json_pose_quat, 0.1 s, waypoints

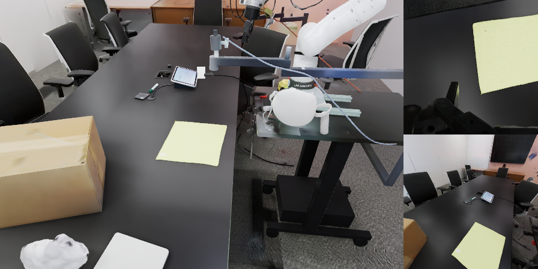R 300 -79 464, 17 22 -96, 12 96 25, 82. Camera 286 1304 877, 14 -80 -59, -99 -17 -1
{"arm": {"position": [0.300, -0.079, 0.464], "rotation": [0.080, 0.069, 0.987, 0.119], "gripper": 0.082}}

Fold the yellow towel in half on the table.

{"arm": {"position": [0.320, -0.075, 0.444]}}
